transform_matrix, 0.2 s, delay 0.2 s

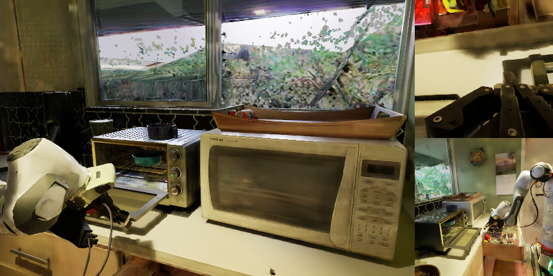R 523 -91 67, 64 -4 -77, 7 100 0, 1. Camera 52 -625 438, 85 49 -19, 50 -87 -1
matrix: -0.766 0.074 0.639 0.523 0.059 0.997 -0.045 -0.091 -0.641 0.004 -0.768 0.067; gripper: 0.001

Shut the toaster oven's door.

matrix: -0.786 0.037 0.617 0.516 0.031 0.999 -0.020 -0.090 -0.618 0.004 -0.786 0.038; gripper: 0.000
